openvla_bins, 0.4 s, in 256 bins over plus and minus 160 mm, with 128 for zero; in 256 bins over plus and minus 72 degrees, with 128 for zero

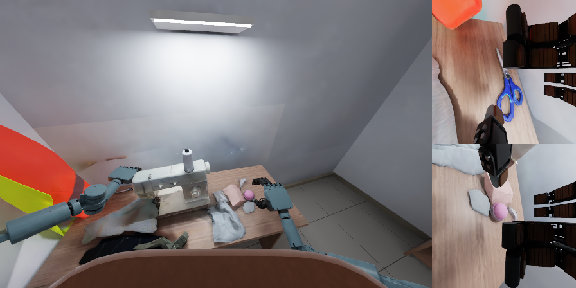R 221 266 650, -35 53 77, -29 72 -63, 72, tips -75 -65 115, -92 -148 119, -69 -160 116, -14 -82 62, 5 -92 53. L -524 249 777, -19 88 44, -45 -47 76, 98, tips -75 61 115, -98 172 112, -73 184 109, -12 82 59, 8 92 54. Base. Camera 711, -1 -84 -55

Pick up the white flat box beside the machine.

45 129 154 117 105 105 128 128 128 128 128 128 128 128 128 128 128 128 128 128 128 128 128 128 128 128 128 128 176 128 128 128 128 128 128 128 128 128 128 128 128 128 128 128 128 128 128
